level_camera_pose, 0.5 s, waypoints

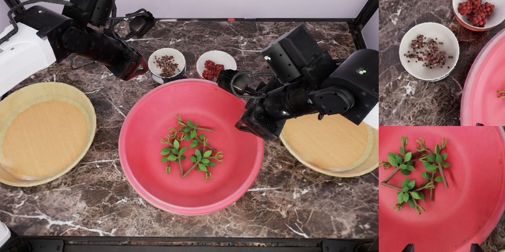R 115 508 267, -42 88 23, 48 0 88, 48. L -130 533 429, 42 83 37, 68 -1 -74, 48. Camera 706, -1 90 44, 100 1 0
R529627317458588523548500588048 L467633357542583537568499426048

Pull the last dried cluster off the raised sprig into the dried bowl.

R531627317458588524550500586049 L469631358545581538566499425049
